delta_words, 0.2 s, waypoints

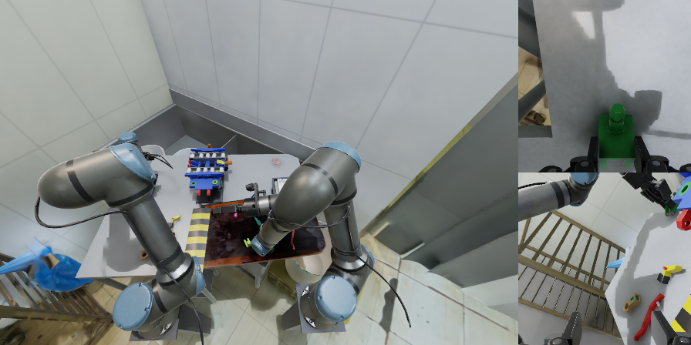R -154 742 405, -98 20 -2, 16 85 50, 63. L -576 919 637, 0 99 -17, 100 0 3, 32. Camera 951, 2 77 63, 100 -2 0

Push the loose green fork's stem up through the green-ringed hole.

R right 0 tipaway 0 close 1 L left 1 up 30 tipaway 0 close 32
